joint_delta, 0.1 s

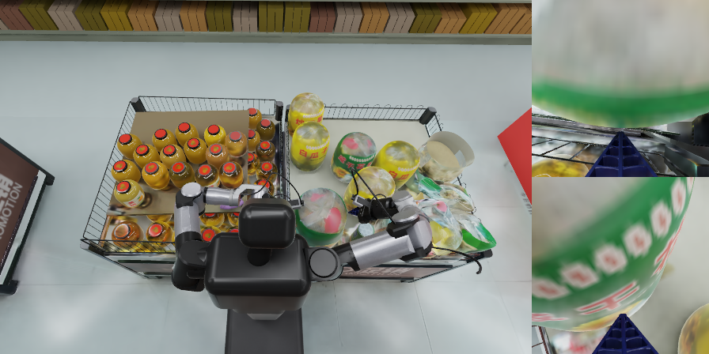R joints 72 -121 -31 -82 3 -54 -32, 315 -425 252, 23 57 -78, 93 -37 0, 0. L joints -77 32 -71 -111 63 58 74, 285 -142 248, 7 -58 -81, -99 -14 1, 0. Camera -184 -25 1480, 49 1 -87, 2 -100 0

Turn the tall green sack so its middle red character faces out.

R515471491522478496499500 L502495493477474516467500
